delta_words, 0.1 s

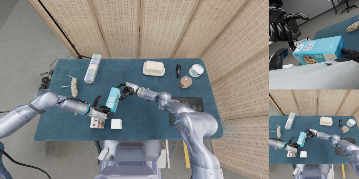R -104 664 226, -92 11 -37, -28 49 83, 100, tips -1 71 139, -8 158 142, -18 87 88, -34 86 78, -50 86 70. L -182 650 163, 17 55 81, 41 71 -57, 95, tips -8 75 135, 0 156 141, 15 84 91, 30 86 77, 46 87 67. Camera 856, 0 93 36, 100 0 0

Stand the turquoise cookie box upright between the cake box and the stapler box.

R left 40 near 2 tipnear 1 tipleft 2 L left 21 up 5 away 14 tipnear 1 ccw 3 tipright 1 open 4t500500500i500500500
